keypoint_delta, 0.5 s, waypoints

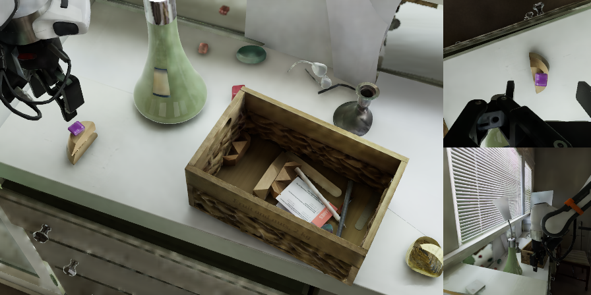R -262 716 589, 0 100 -1, -76 0 65, 71. Camera 879, 0 82 58, 100 0 0

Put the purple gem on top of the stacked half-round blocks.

R500497497497501505503501499
